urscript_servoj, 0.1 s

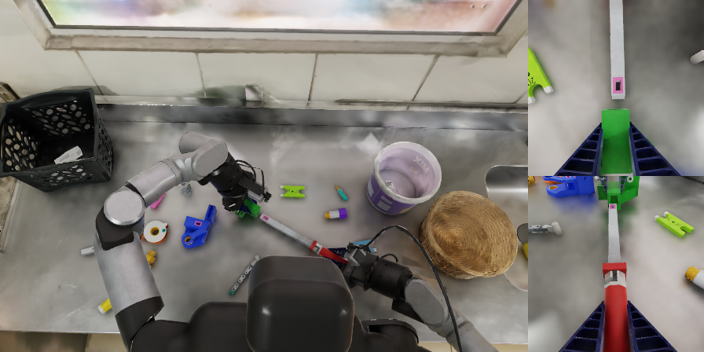R joints 23 -68 5 -131 77 -30 29, 271 -160 36, 44 76 -48, 86 -51 -2, 24. L joints -88 49 -83 -70 -54 -70 -2, 400 59 45, -25 -46 -85, -87 49 -1, 28. Camera 7 32 1181, 40 0 -92, 3 -100 1
servoj([0.4024, -1.1783, 0.0852, -2.2940, 1.3512, -0.5323, 0.4983]) # right
rq_move(195) # right
servoj([-1.5390, 0.8592, -1.4497, -1.2181, -0.9469, -1.2140, -0.0423]) # left
rq_move(186) # left

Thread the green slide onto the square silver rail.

servoj([0.3987, -1.1806, 0.0817, -2.2965, 1.3500, -0.5274, 0.5020]) # right
rq_move(255) # right
servoj([-1.5385, 0.8607, -1.4503, -1.2190, -0.9483, -1.2127, -0.0455]) # left
rq_move(255) # left
